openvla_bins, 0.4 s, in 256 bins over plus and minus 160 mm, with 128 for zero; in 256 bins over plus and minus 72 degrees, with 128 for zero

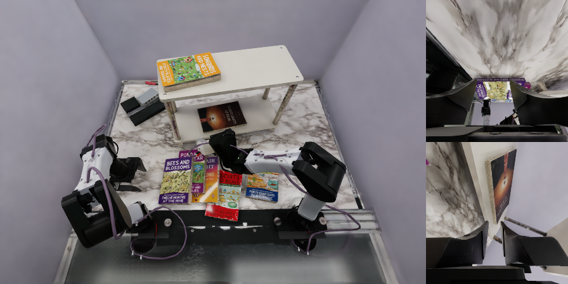R 65 -33 872, -17 -51 84, -10 -84 -53, 32. L -298 154 814, 10 50 86, 5 -86 50, 80. Camera 851, 0 -49 -87

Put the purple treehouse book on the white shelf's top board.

125 135 121 127 126 123 94 130 128 126 129 132 133 235
